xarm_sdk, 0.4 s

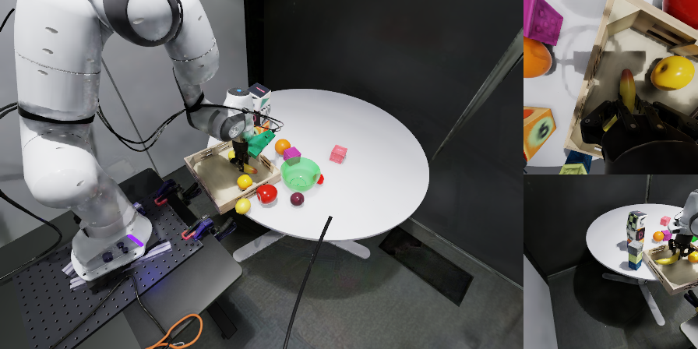R 477 16 26, 0 1 -100, -97 -24 0, 30. Camera 55 -542 758, 46 48 -75, 73 -69 0
arm.set_servo_cartesian([477.0, 15.6, 25.9, 179.9, 0.6, -75.9])
arm.set_gripper_position(292)

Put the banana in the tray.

arm.set_servo_cartesian([473.0, 12.9, 27.9, 180.0, 0.1, -76.2])
arm.set_gripper_position(481)
